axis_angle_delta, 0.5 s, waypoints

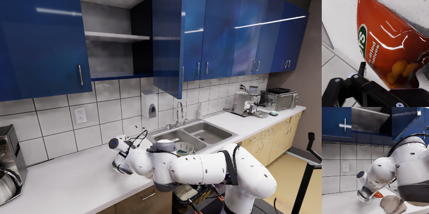R 817 178 34, 59 -48 -65, -4 78 -62, 86. Camera -242 581 758, 79 -54 -30, -57 -82 0

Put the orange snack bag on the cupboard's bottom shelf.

position: 0.0 0.1 0.2; rotation: 0.68 0.50 0.54 0.5; gripper: 8.6
